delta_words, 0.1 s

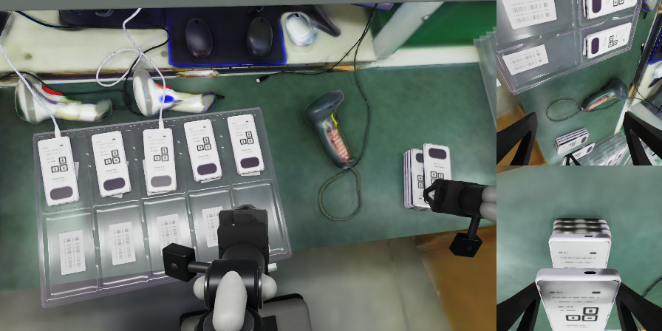R 529 680 130, 4 97 26, -99 1 11, 62. L 84 555 41, 19 84 51, -12 -50 86, 75. Camera 772, 15 96 26, 99 -15 0

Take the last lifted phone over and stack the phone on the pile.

R down 5 away 1 tipaway 0 close 41 L open 1
